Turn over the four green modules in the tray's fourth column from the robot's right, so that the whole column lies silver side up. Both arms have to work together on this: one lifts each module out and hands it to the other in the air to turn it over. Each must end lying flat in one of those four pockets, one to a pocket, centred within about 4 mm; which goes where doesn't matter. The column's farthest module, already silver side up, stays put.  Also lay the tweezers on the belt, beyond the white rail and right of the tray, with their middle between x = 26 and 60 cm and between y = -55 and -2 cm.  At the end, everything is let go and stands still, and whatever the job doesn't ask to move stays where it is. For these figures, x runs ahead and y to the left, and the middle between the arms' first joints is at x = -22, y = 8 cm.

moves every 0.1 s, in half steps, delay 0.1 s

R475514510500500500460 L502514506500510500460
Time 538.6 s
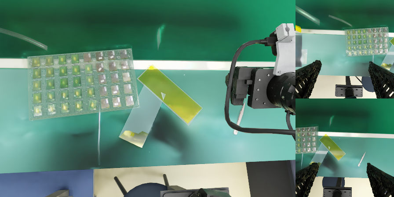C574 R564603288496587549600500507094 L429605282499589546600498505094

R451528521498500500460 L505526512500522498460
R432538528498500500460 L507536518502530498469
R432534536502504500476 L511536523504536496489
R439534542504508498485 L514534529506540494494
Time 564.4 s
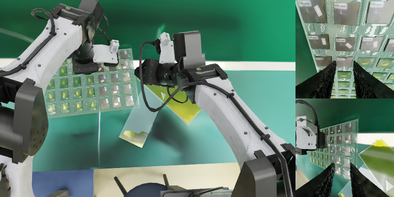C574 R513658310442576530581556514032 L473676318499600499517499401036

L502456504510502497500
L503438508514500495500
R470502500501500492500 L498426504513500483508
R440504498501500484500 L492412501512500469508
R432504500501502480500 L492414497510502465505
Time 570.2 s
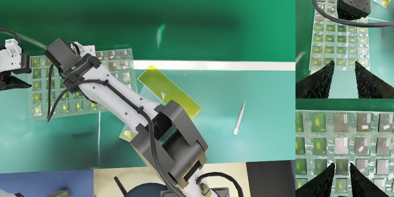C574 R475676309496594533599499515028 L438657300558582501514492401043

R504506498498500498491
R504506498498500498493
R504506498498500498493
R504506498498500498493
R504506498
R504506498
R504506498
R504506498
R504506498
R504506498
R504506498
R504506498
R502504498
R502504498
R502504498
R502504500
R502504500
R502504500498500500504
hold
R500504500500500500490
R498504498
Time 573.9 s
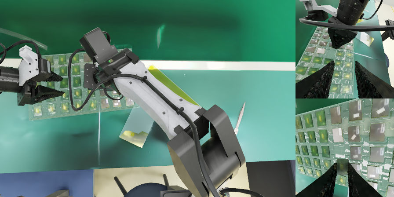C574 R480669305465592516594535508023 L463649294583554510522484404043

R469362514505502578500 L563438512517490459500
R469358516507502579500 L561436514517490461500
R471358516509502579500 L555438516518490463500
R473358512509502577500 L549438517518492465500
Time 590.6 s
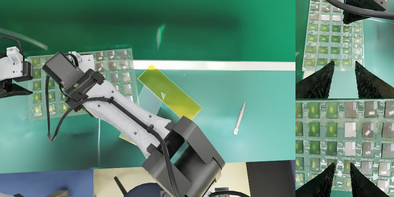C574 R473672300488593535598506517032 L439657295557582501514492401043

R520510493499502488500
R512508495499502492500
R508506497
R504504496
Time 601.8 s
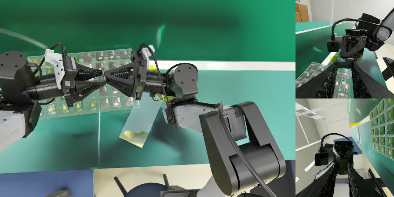C574 R489638298400498508497598479023 L489638297596510526528481406029

R500502500498500500509
R500502500498502500506
L500496502
L500496502
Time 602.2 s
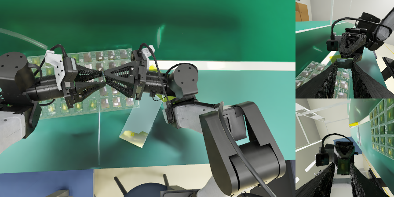C574 R489638298400498508497598479032 L489639297596510526528481406029

L500496502
L500496502
R514504505 L492494499
R530506508 L484494499
R538508508503500492500 L482494497500502506500
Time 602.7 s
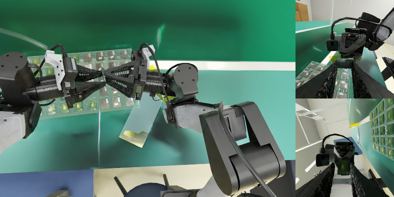C574 R490638299400498509496598479032 L489639297596510526528480406029

R540508505507498484500 L484494495499504514500
R530508496509496479500 L484488497503506520500
R525500490514492477500 L486486497504508524500
R525504490514492475500 L482498495500506532500
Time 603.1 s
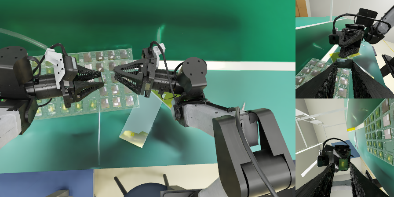C574 R496640301401505514502598480032 L488639297596517524527481406029

R526510494512492473500 L481512491496506538500
R529514490510492471500 L477518488493506546500
R531514486510492469500 L475522486493508552500
R535518482512494465500 L475532484490508555500
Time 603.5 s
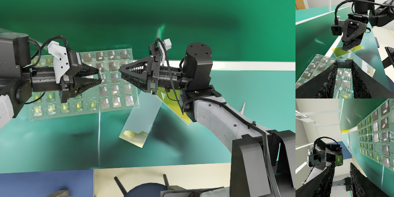C574 R500640303402517514516598487032 L486639298592533522528486405029

R541522481515496461500 L475542482488510557500
R542524475517496457500 L479554481484510559500
R542522473519496453500 L479558483482512559500
R538520468519496453500 L477558486484510559500
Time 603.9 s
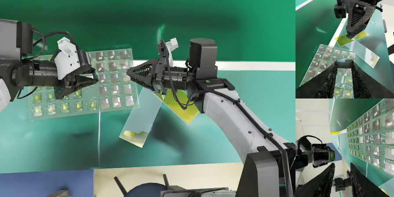C574 R506645302408535516535594494032 L484642298580557519528492404029

R536520468521496453500 L475558490486510559500
R534520468521496453500 L475558490486510559500
R530524468521496453500 L472558494486508559500
R527530462521496451500 L472560496488508559500
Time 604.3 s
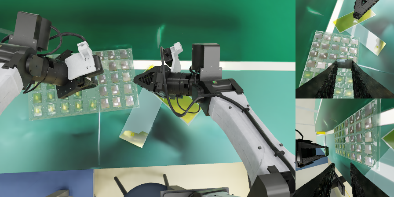C574 R511649300419554522556583502032 L482650298561578512525495403029

R521540453519496451500 L472562496488508559500
R516546445517496451500 L472564496488508559500
R517548447517498453500 L472562498488508559500
R514532465512500467500 L470562498488506559500
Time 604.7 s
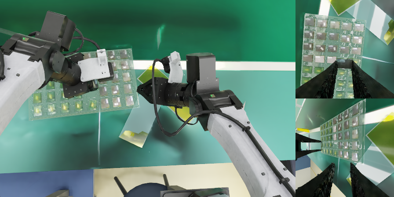C574 R514655294434570528574566510032 L481659298538592506521498402029

R511516483509500481500 L472558498490504555500
R506500498507498490500 L472544496491502546500
R500496496504496496500 L474536496492500536500
R496494494504494498500 L476528498492498528500
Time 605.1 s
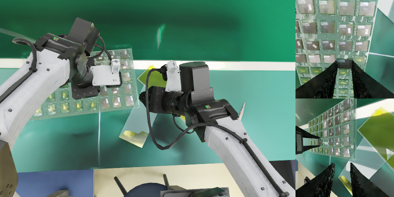C574 R517658291443576531582557511032 L480667298516599503516500401029

R495494492504494500500 L480526499493496522500
R495492492 L484526495493498518500
R495494492 L486524495493498516500
R496498494 L488522495493498516500
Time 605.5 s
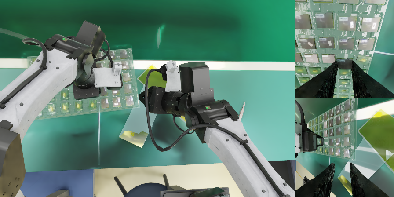C574 R516657291443576532582556514032 L478671299506600502516501401029

R496502494 L490524497493498516500
R498504494 L490522497493498514500
R498502496 L492514499495498510500
R498502496 L492506501497496508500
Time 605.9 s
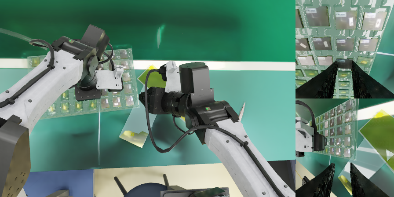C574 R516657291443576532582556514032 L478674298502600500515500401029

L494504502498496506500
L494504500498498504500
L496504500
L496504500
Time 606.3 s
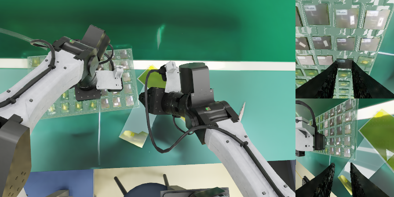C574 R516657291443576532582556514032 L477674298501600500516500401029

L496502500
L496502498
L496500496
L496500494
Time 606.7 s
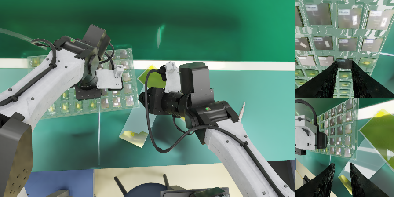C574 R516657291442575531581556514032 L477675299500600501516501401029

L498500494
L498500496
hold
hold
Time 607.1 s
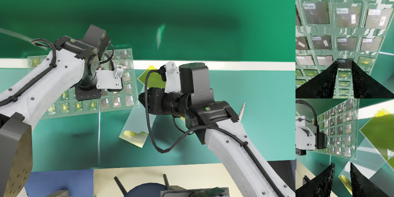C574 R516657290442575531581556514032 L477675298500600500516500401029

hold
hold
L500500500500500500514
L500500500500500500506
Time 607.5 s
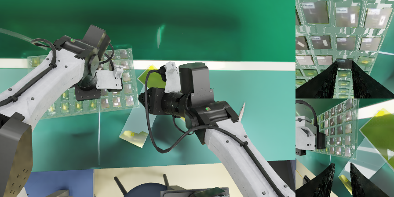C574 R516657290442576531581556514032 L477675298499600499516499401031

hold
hold
hold
hold
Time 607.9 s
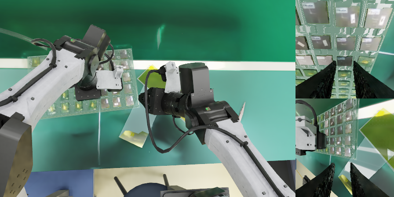C574 R516657290442576531581556514032 L477675298499600499516499401036

hold
L502488504502500498500
L502476506506500498500
L503460510512500495500
L503444510516500493500
R472502500501500492500 L497432508515500481508
R442502498501500484500 L492422505512500469508
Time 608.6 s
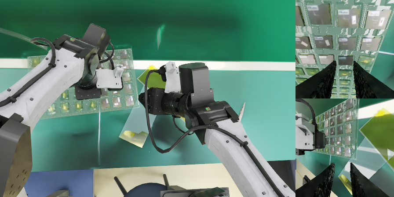C574 R515657290442576531581556515032 L477673299500600501516501401037

R436502502501502480500 L492432499508500466505
R437502520504508474500 L477444488503504460500
R440502532506514470500 L471454478499508456500
R446504533508514472500 L472460472499510458500
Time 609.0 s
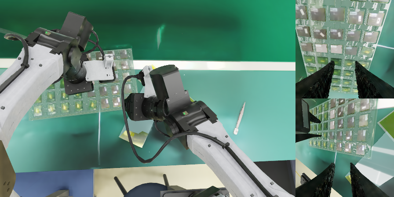C574 R503658286447580526585550519032 L473665301513599505521503402043

R450508529508516470500 L460462469501512458500
R456512531508518466500 L454464465503514456500
R454512531508516466500 L452464463503516456500
R458516529508514466500 L446466462503514458500
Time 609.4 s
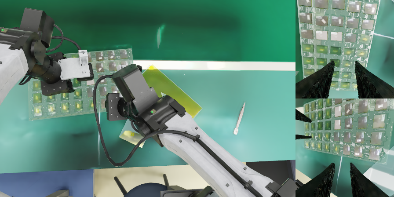C574 R490660286459587527591537520032 L460662298530595503523496403043

R466520528508514464500 L448468461505516458500
R470522526510514465500 L451472459505516460500
R476524525510512463500 L449476459504516462500
R484524523510512465500 L456480461504516466500
